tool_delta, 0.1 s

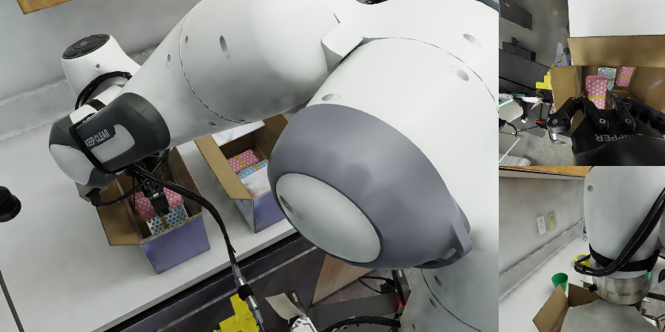R -201 703 432, 9 99 -11, -47 14 87, 44. Camera 1060, -3 81 59, 100 4 0

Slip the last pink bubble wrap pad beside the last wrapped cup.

R501486515501503502460
